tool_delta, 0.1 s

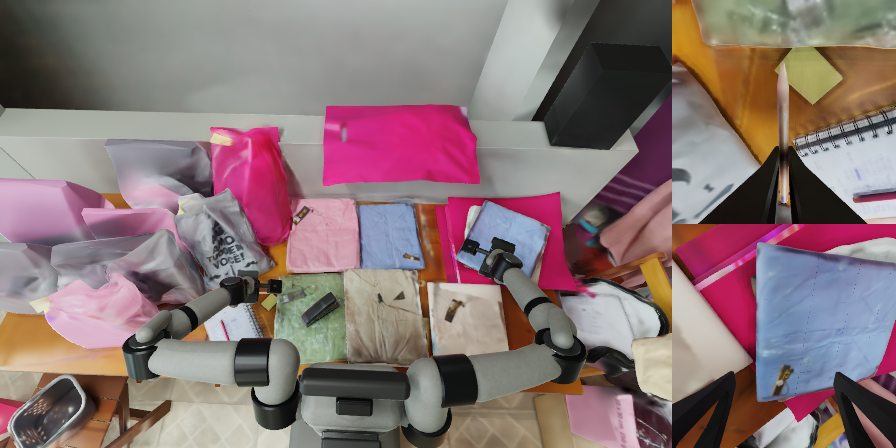R 500 1094 534, 20 90 38, 42 -43 80, 79. L -287 1176 461, -2 98 18, -1 18 -98, 7. Camera 1246, -1 85 53, 100 1 0

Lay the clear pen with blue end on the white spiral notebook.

R500500500500500500502 L493517495498502519493
